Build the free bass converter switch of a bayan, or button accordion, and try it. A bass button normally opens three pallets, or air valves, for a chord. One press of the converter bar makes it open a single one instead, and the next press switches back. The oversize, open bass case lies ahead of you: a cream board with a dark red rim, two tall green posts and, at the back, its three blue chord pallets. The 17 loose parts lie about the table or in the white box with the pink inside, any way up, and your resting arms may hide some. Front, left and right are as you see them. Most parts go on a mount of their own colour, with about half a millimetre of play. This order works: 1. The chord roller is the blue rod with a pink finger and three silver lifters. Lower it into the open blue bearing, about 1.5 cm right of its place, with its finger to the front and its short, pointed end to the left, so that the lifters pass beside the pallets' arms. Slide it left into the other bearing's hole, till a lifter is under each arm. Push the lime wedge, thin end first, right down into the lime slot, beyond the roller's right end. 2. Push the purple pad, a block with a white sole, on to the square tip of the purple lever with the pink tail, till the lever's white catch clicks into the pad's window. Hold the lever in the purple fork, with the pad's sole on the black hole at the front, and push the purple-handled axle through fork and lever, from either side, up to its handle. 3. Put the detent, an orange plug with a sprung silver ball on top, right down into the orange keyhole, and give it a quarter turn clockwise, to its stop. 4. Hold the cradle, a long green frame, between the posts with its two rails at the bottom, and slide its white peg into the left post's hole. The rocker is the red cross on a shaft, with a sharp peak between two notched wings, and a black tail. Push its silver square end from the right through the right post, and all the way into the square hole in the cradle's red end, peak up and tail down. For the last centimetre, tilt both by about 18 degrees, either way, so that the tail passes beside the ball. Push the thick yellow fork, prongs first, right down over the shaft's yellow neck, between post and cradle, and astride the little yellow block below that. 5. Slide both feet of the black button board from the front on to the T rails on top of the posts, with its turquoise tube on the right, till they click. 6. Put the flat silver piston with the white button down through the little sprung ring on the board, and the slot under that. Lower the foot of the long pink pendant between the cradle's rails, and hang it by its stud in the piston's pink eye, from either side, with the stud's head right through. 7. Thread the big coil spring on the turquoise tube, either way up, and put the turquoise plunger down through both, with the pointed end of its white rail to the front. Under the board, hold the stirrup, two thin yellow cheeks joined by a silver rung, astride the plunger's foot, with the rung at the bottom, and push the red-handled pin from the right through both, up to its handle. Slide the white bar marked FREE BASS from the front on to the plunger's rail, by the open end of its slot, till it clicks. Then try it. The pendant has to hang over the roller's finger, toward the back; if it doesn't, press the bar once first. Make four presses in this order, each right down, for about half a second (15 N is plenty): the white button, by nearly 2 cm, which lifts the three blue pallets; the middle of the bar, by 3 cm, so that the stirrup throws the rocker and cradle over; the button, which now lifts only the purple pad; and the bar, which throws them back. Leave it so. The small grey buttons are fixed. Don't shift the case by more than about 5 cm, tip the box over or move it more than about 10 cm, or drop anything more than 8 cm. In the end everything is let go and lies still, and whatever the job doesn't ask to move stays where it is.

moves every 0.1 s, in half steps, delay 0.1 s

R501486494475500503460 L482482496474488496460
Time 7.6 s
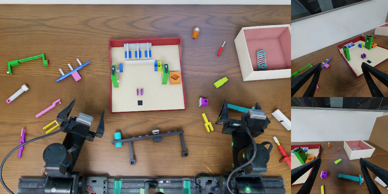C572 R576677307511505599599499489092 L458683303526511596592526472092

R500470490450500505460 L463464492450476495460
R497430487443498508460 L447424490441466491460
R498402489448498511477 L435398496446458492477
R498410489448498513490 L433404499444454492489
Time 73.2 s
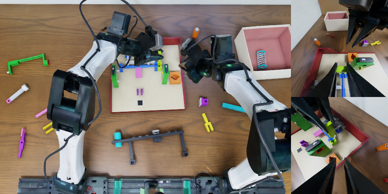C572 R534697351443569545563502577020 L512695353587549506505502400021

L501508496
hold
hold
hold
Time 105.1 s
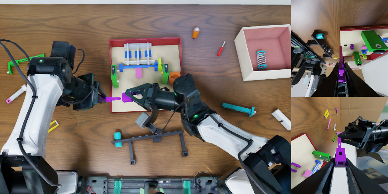C572 R485674314406524523475403499026 L468679314550587499502500600014

R490508508
R490506508
R490506508
R490506506
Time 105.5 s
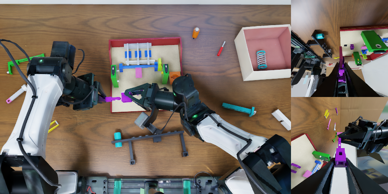C572 R485674315406524523475403500026 L468679314550587499502500600014

R493506505
R496504501
R498500502
hold
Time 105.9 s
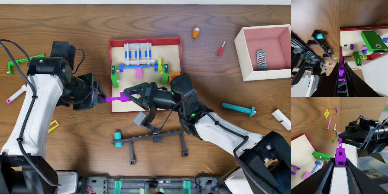C572 R484675315406524523476403501026 L468679314550587499502500600014

hold
hold
hold
R502502500
R504502499502500498490
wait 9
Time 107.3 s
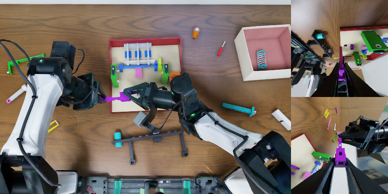C572 R484674315406524523475403500026 L468679314550587499502500600014

hold
R503502503
R505504505498502500490
R503502505
R505502505
R505502505
R503502505
R503502505
R505502505
R503502505
R503502505
hold
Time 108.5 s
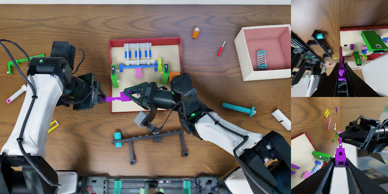C572 R484675316406524523475403500026 L468679314550587499502500600014

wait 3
R497502497498498500507 L500500500500500500507
R491502494
R489502495
R486502497
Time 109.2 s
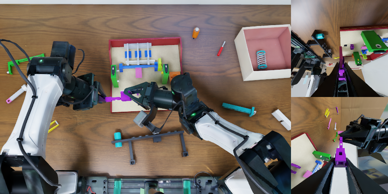C572 R484675316406525523475403500026 L468679314550587499502500600014

R484502497
R482502496
R479502495
R476500497
R478496497
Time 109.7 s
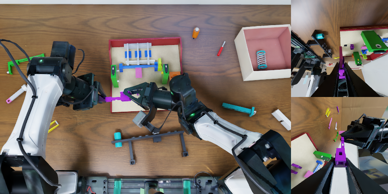C572 R484676316406526524474404501026 L468679314550587499502500600014

R480492498
R482490496 L504498501
R482490496 L504498501
R482490496501496504500 L504498501
R482490496 L504498501
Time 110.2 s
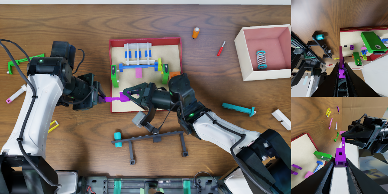C572 R483677316406526524474404501026 L468679314549587499502500600014

R482490496 L504498501
R486488497 L506496499
R488488497 L510496500499502494500
R491490496 L510494500499502494500
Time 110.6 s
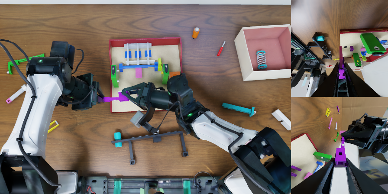C572 R482677316406526524474403502026 L467679314547588499501500600014

R493492496 L510494500499502494500
R493492494 L512494501499502494500
R495492495 L512494501499502494500
R495494495 L512496501499502494500
R495494495 L512494501499502494500
R495494495 L512494501499502494500
R495494495 L512496501499502494500
R495494495 L512496501499502494500
R495494495 L512494501499502494500
R495494495 L512494501499502494500
R495494495 L512496501499502494500
R501494496 L512494501499502494500
R507494497501496504500 L512496501499502494500
R512496501501496506500 L512496501499502494500
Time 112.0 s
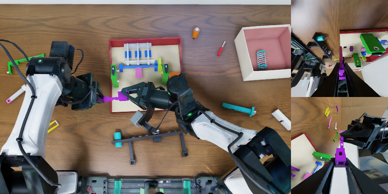C572 R482676317406525525475403501026 L467679314547588499501500600014

R515500499499496506500 L512496501499502494500
R515510497 L510496500
R515514497494498499500 L508496500
R513516497 L508498502
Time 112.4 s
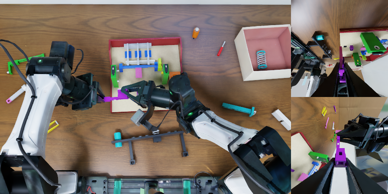C572 R482674317405521524478402499026 L467679314549587499501500600014

R513516497 L506498501
R513516497 L506498501
R513516497 L506498501
R513516497 L506498501
R513516497 L506498501
R513516497 L504498501
R513516497 L504498501
R513516497 L506498501
R513516497 L506498501
R513516497 L504498501
R513516497 L504498501
R513516497 L506498501
R513516497 L504498501
R513516497 L504498501
R513516497 L504498501
R513516497 L504498501
R510514494 L504498501
R508514490495498495500 L506498501
R509512488495498495500 L506498501
R509510488495498495500 L504498501
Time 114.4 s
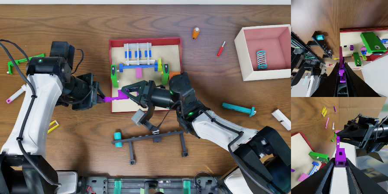C572 R482674317405521523478402499026 L468679314549587499502501600014

R509506488497498495500 L504494501
R508506490 L504494501
R508506490 L503494503
R508506490 L503494503
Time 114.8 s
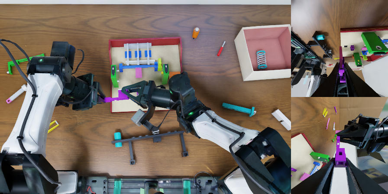C572 R483674317405522523477403501026 L468679314549587498502501600014

R508506490 L503494503
R506506491 L501494504
R506508491 L501496504
R504508491 L499496504
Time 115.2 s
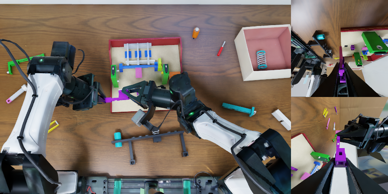C572 R483674316406523523476403501026 L468679314550587498502502600014

R504508493 L500496502
R504510491
R504510493
R504512493
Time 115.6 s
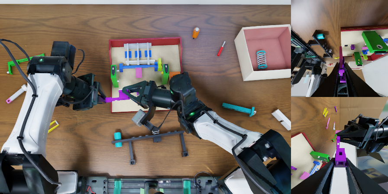C572 R483674316406523524476403500026 L468679314550586497502502600014

R501510494 L497498503
R501510494 L497500503
R500508498 L498500502
R500508498
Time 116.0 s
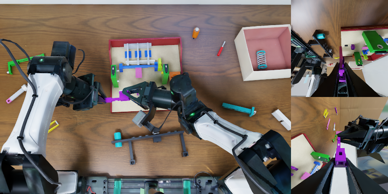C572 R483674316405523523476403500026 L468679314550586497502502600014

R500506500
R500506500
R500504502
R500504502
R501502504 L489504502
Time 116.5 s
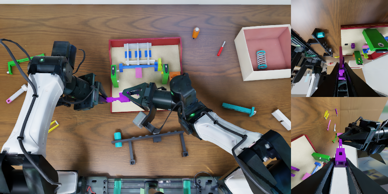C572 R483675315405524521476403501026 L469678314552586497503501600014

R501502504 L489504502
R501502504 L489504502
R501502504 L489504502
R501502504 L491504502
R501502504 L491504502
R505500505500504498500 L491504502
R510498508 L492504500
R515498507499506496500 L492504500
R517496506499506496500 L494504501
R518490504501506496500 L496502501
R520488504503506497500
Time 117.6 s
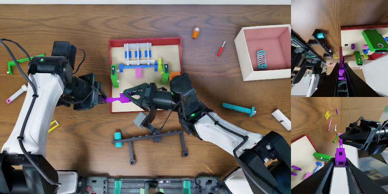C572 R484675314406526521474403502026 L469679314550586497503501600014

R517486506505506497500
R514478509508506502500
R512474511507506504500 L499502496
R512474513507506504500 L499502496
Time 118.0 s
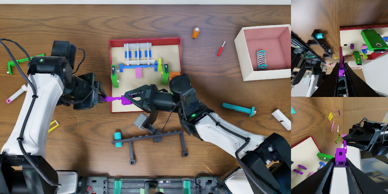C572 R485677314407529521471404504026 L469678314550586499503500600014

R512474513507506504500 L499502496
R512474513507506504500 L498504498
R512478511505506503500 L498502498
R508486510504504501500
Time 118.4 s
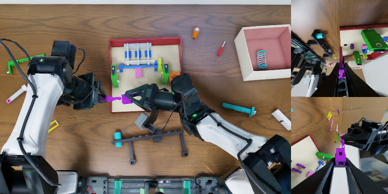C572 R485675314406528522472404503026 L469678314550586499503500600014

R505494507
R501498504
R501498504
R501496504
